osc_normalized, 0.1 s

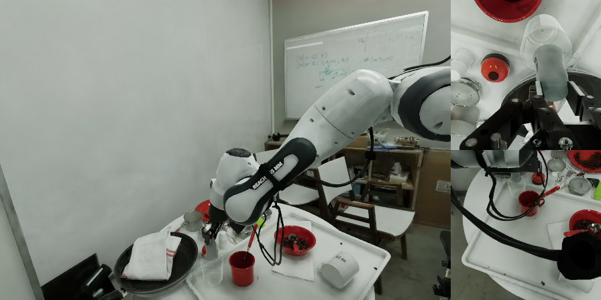R 820 70 177, 37 1 -93, -4 100 0, 29. Camera 396 561 647, 55 -80 -24, -83 -55 -6

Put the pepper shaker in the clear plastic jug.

[0.013, -0.003, -0.055, 0.000, 0.000, 0.000, 1.00]
